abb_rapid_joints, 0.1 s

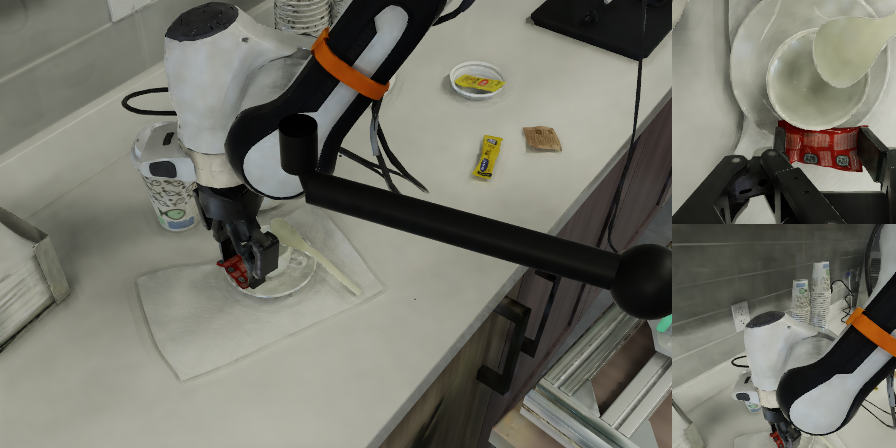R joints 48 26 -7 -121 6 145 -48, 426 381 47, -2 -2 -100, -100 7 2, 57. Camera -101 744 764, 50 -50 -71, -70 -71 0
MoveAbsJ [48.5,25.6,-6.8,-120.8,5.7,144.5,-47.9], vmax, fine, tool0;
g_MoveTo 56.7;

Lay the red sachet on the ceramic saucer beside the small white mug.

MoveAbsJ [48.0,26.8,-6.6,-122.1,6.4,148.9,-48.8], vmax, fine, tool0;
g_MoveTo 16.7;
